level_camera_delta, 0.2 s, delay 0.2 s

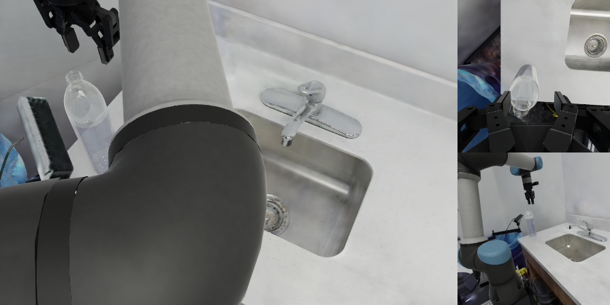R -224 492 543, 0 100 -1, 91 0 -41, 57. Camera 818, 1 82 57, 100 -1 0

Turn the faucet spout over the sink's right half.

R629550509500500500476
